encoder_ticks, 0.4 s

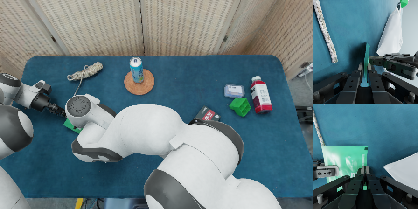R joints 31 49 22 -97 -24 160 40, 451 340 26, 12 31 -94, -34 -88 -33, 1. L joints 24 54 13 -85 -40 79 27, 480 409 34, -30 -83 -47, -16 -44 88, 8. Camera 199 -2 858, 39 1 -92, 3 -100 0
2400,2603,2297,946,1776,3867,2508,1,2322,2663,2191,1080,1598,2950,2352,8

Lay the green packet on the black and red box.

2365,2542,2327,903,1800,3821,2495,40,2319,2647,2193,1069,1601,2946,2348,0
